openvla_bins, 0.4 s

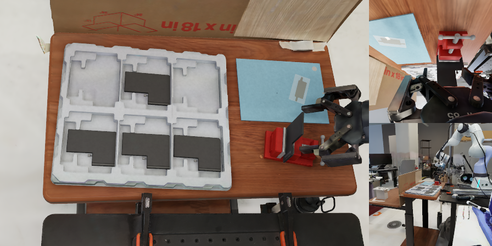R 222 11 894, -81 12 57, -14 91 -40, 79. Camera 851, 16 -39 -91

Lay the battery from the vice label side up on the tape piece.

126 126 125 121 179 104 230
